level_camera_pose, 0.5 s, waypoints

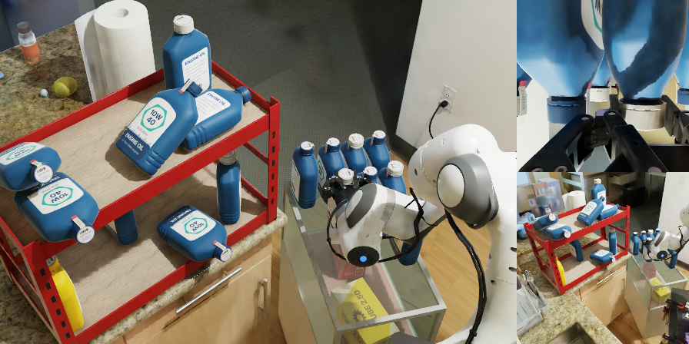R 227 1244 1195, 0 26 97, -100 0 0, 42. Camera 1315, 0 72 70, 100 0 0
R557811549500526597400500500042

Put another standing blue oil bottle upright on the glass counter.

R557811548500527596400501500054
